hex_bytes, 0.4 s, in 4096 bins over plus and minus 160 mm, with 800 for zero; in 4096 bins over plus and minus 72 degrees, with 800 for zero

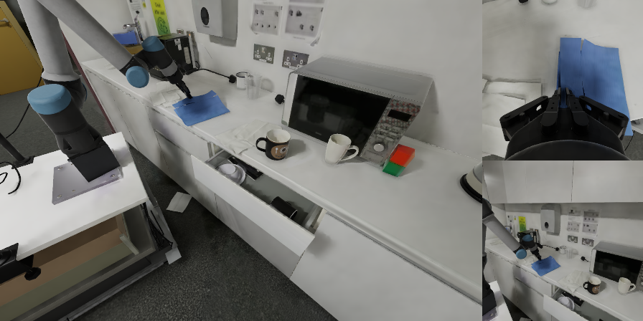R -282 441 991, 31 91 29, 58 5 -81, 9. Camera 509, 0 68 73, 100 0 0

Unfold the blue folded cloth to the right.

96BB064F595B7FF89CFFA
